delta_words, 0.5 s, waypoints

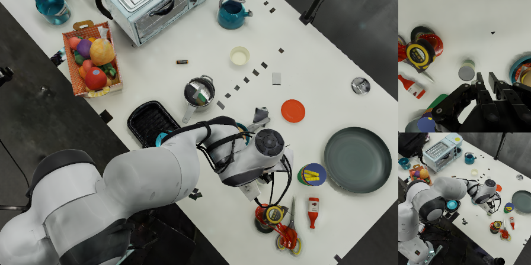R 186 1050 120, 6 100 -7, -61 10 79, 18. Camera 1179, 0 97 23, 100 0 0

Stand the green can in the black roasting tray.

R right 48 down 4 near 15 tipaway 4 tipleft 3
